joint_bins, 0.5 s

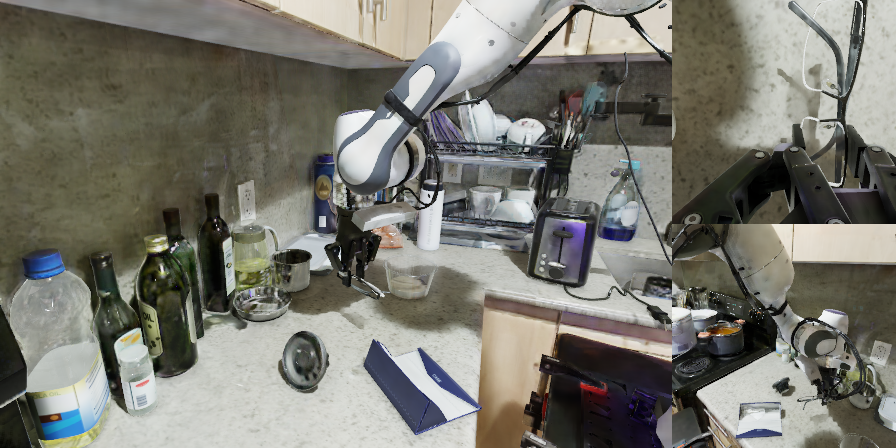R joints -8 26 -1 -117 -1 143 13, 589 -91 101, -1 -1 -100, 37 93 -1, 33. Camera 224 578 474, 50 -81 -31, -85 -53 1

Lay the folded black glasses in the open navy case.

126 126 129 125 130 129 126 2
